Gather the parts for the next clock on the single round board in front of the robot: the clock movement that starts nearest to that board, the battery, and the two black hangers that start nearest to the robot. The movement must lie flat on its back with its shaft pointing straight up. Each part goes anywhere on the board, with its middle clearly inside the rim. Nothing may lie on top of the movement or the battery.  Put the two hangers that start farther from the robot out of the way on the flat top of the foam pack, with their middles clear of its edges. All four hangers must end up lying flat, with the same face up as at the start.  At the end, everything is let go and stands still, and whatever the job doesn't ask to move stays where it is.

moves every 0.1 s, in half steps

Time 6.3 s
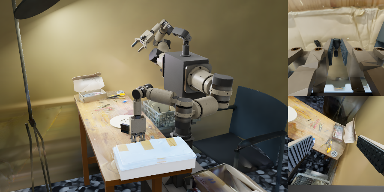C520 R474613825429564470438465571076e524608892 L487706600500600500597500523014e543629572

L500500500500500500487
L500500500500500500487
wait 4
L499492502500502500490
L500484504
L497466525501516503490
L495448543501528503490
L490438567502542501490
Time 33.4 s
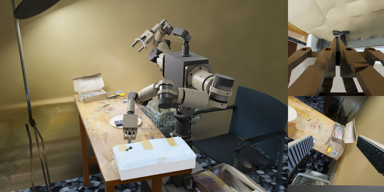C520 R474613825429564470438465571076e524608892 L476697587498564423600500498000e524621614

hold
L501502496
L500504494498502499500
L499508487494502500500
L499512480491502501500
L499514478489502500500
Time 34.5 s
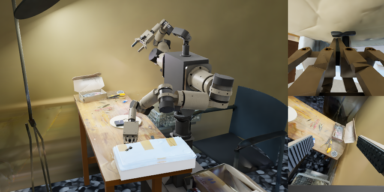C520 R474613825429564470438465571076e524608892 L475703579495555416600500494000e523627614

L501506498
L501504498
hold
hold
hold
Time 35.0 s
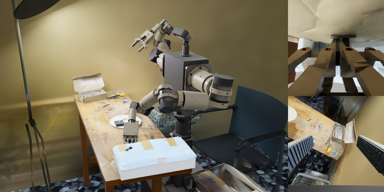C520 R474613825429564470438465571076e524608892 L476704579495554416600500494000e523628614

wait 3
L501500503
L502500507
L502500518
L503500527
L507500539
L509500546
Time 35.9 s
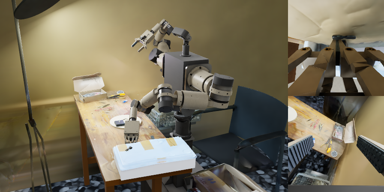C520 R474613825429564470438465571076e524608892 L477703586495554416600500494000e523628618

L507500550
L507500551
L507500545
L507498539
L503492527504496506500
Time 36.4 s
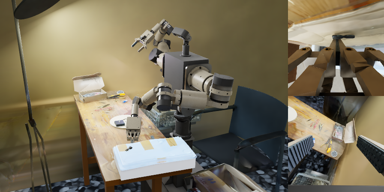C520 R474613825429564470438465571076e524608892 L478703597495555417600501495000e523629624

L503488516509492510500e501494485
L502486507522480521527e501480456
L500490504535468532527
L499490502545456540521
L499494502552448545505
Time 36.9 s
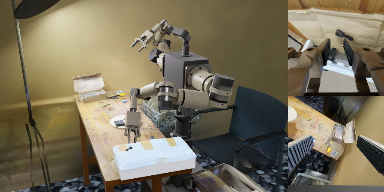C520 R474613825429564470438465571076e524608892 L479701599498577436592525528026e525622610

L499494502554440539500
L499494502554436533500
L499494504552432528500
L499492502552430521500
L499494502546436515500
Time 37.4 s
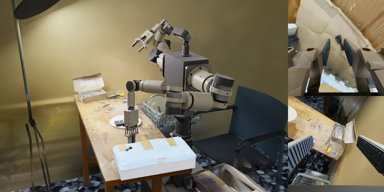C520 R474613825429564470438465571076e524608892 L478699600501597477552519583026e533619588

L500496500540444508500
L499496502528462504500
L499498502516476502500
L502500501508488501500
L502500501
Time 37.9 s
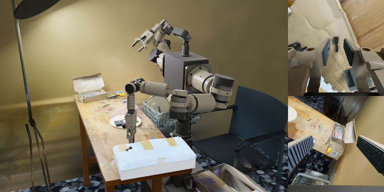C520 R474613825429564470438465571076e524608892 L478699601500600500522500598026e538621579

hold
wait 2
L500504500
L501510498
L503520497500496500500
L503528497
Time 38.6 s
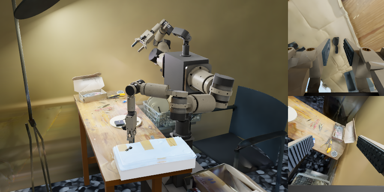C520 R474613825429564470438465571076e524608892 L478701601500600500520500598026e538622579

L503526497498498499500
L503524499498496499500
L500516500
L501508498
L501502498500502500474
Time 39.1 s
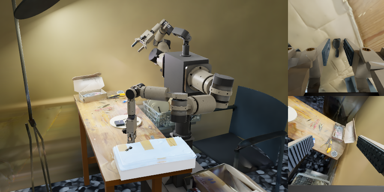C520 R474613825429564470438465571076e524608892 L479706600500600500518500598021e538624578

L500500500500502500474
L500500500500500500485
L500500500500500500488
L500500500500500500488
L500500500500500500488
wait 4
L500492500
L500484500
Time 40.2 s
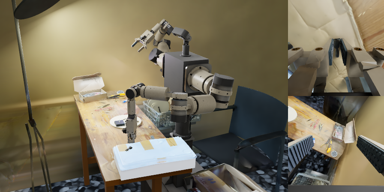C520 R474613825429564470438465571076e524608892 L479705600500600500519500598013e538623578

L500462500
L500442500
L498424499
L500412496
L509424480
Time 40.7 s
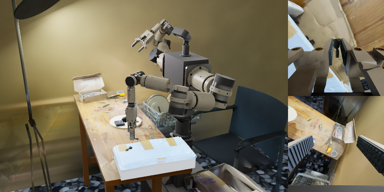C520 R474613825429564470438465571076e524608892 L480687599501600500519500598013e539615579

L518442464
L528468440
L538486425
L540504427
L536518432
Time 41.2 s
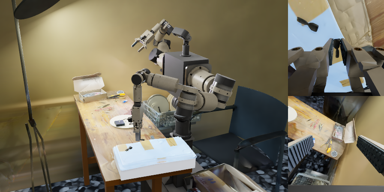C520 R474613825429564470438465571076e524608892 L488682582500600500519500598013e548613569

L524524451
L516526469
L510520485
L503512497
L500506500500500500515
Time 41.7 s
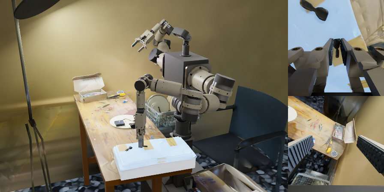C520 R474613825429564470438465571076e524608892 L491687576500600500519500598013e552617564

L500502500500500500515
L500500500500500500512
hold
hold
hold
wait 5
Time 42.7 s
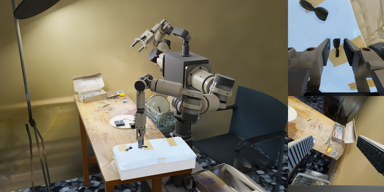C520 R474613825429564470438465571076e524608892 L491687576500600500519500598026e553617564

R496506494502500494460 L500492500
R491512490503500491460 L502482501
R479528477509500482464 L511458506
R470540466514498473482 L517436511
R460554458516498468500 L526426516499500502540
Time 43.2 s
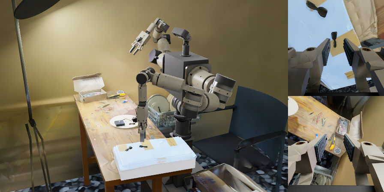C520 R469620818441577475432471568032e522598888 L495676578500600500519500598031e554612564

R453564449516500468500 L533424521499500502540
R452574444516500469500 L525446518502500501538
R452578444514498469500 L519466513502500501519
R459590444513498471500 L511484506500500500508
R465600444514500473500 L502496501
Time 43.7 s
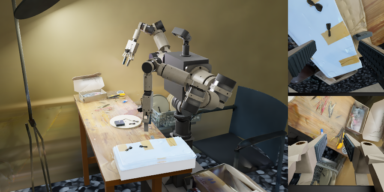C520 R456641803465592485425482564032e507579873 L500666581500600500519500598074e557606564

R477608447514500473500
R485616450513498471500
R499624457513498471500
R512628462514498473500
R518626468513498475500
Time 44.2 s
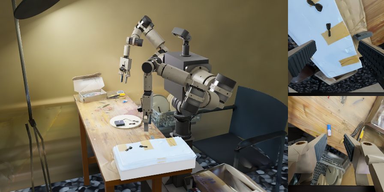C520 R455673790489599496421494561032e484575852 L500666581500600500519500598074e557606564

R520624473511500476500
R516604480506500483500
R510588485503498491500
R503558491
R500534496
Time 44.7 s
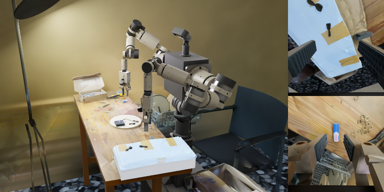C520 R457695785500600500420500561032e470581839 L500666581500600500519500598074e557606564

R499516497
R500504500
hold
hold
R500508500
R500514500
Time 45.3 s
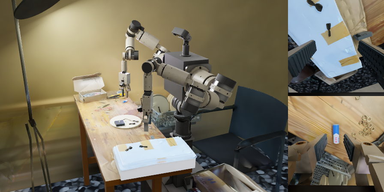C520 R457697785500600500420500561032e469582838 L500666581500600500519500598074e557606564

R499526502502498501500
R497536501502496501500
R499536502
R501534503
R501522503
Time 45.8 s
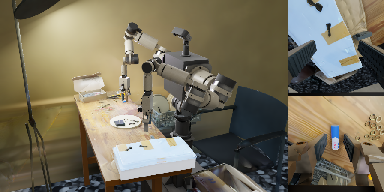C520 R457706785499600500419499559032e465586834 L500666581500600500519500598074e557606564

R500512500
R500506500500500500468e502494490
R500502500500498500468e505492493
R499500502500498500479
R500500500500500500486
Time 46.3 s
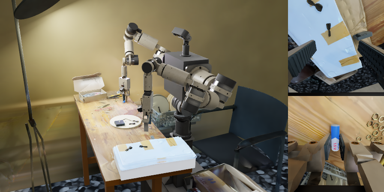C520 R457707785500600500419499559015e465585833 L500666581500600500519500598074e557606564

R500500500500500500486
R500500500500500500486
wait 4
R501492498
R500486496
R501472479498504499490
R503458463498506499490
R505458434496510499490
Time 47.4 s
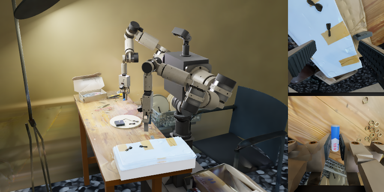C520 R457701781500600500420500561015e467583832 L500666581500600500519500598074e557606564

R507462411496512499490
R509476395496512499490
R512492387496512499490
R513498383496514499490
R514500381496514499490
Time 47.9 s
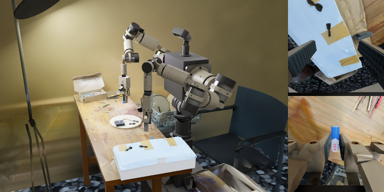C520 R460696749501600495430504572015e466584808 L500666581500600500519500598074e557606564

R514502381496514499490
R514502381496514499490
R513504385496512499490
R513508383494512498490
R513520402497512497490
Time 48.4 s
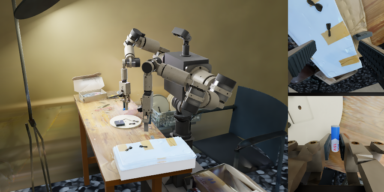C520 R463697718502600491440508580015e469593785 L500666581500600500519500598074e557606564

R512528421499510497490
R509530448498508499490
R506532472
R502522488
R501510498
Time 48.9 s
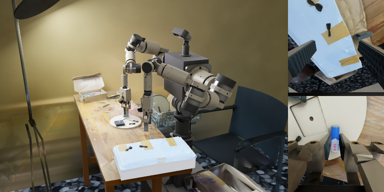C520 R464704708502600490444509582015e471601775 L500666581500600500519500598074e557606564

R500504500500500500514e489512507
R500502500500500500513e489512507
R503500499499502497511
hold
hold
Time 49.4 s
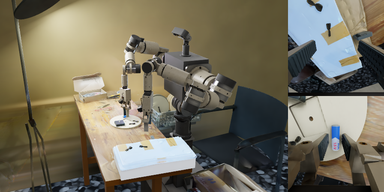C520 R464704708503599490444510583026e470602776 L500666581500600500519500598074e557606564

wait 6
R499492502
R499486502
R497464508
R496444516
R491434541499498502540
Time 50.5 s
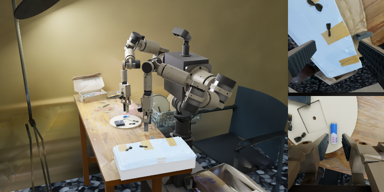C520 R464695712503599490444510583031e470597780 L500666581500600500519500598074e557606564

R487428565499498502540
R482440577500500500538e483454581
R482454579500500500520e484464584
R487470557500500500508
R491482537
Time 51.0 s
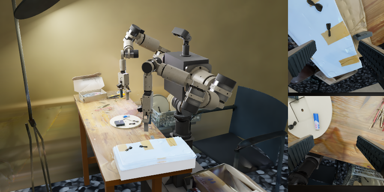C520 R460683728503599490444510582074e467587797 L500666581500600500519500598074e557606564

R496492518
R499498504
hold
hold
hold
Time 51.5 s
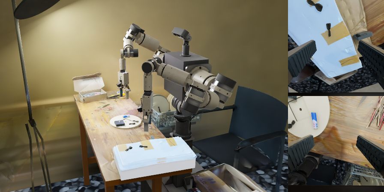C520 R460682730503600490444509582074e467586799 L500666581500600500519500598074e557606564

hold
hold
hold
hold
hold
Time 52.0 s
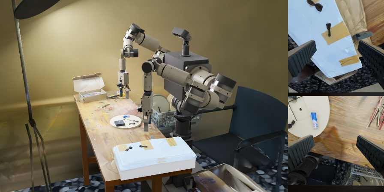C520 R460682730503600490444509582074e467586799 L500666581500600500519500598074e557606564

hold
hold
hold
hold
hold
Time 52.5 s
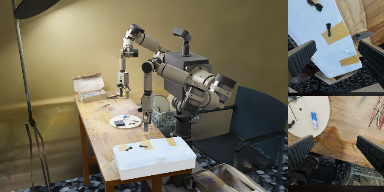C520 R460682730503600490444509582074e467586799 L500666581500600500519500598074e557606564

done
